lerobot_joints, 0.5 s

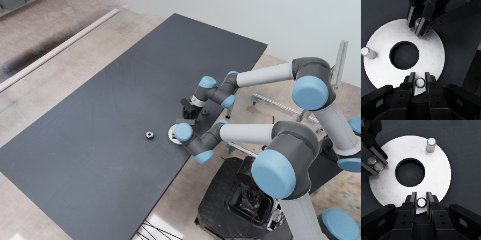R joints -173 -43 78 -139 -67 -58, 752 67 43, 18 41 -89, 93 -38 1, 14. L joints -192 -51 96 -153 -110 47, 708 152 43, 21 -39 -89, -89 -46 -1, 14. Camera 368 709 1081, 33 -50 -80, -84 -55 0
{"right_j1.pos": -173.3, "right_j2.pos": -42.9, "right_j3.pos": 78.1, "right_j4.pos": -139.3, "right_j5.pos": -67.2, "right_j6.pos": -58.4, "right_grip.pos": 17, "left_j1.pos": -191.7, "left_j2.pos": -51.0, "left_j3.pos": 95.7, "left_j4.pos": -152.6, "left_j5.pos": -110.0, "left_j6.pos": 47.4, "left_grip.pos": 17}

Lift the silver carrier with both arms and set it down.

{"right_j1.pos": -173.4, "right_j2.pos": -42.4, "right_j3.pos": 78.3, "right_j4.pos": -139.4, "right_j5.pos": -67.1, "right_j6.pos": -58.6, "right_grip.pos": 0, "left_j1.pos": -191.8, "left_j2.pos": -50.3, "left_j3.pos": 95.8, "left_j4.pos": -152.9, "left_j5.pos": -110.0, "left_j6.pos": 47.4, "left_grip.pos": 0}
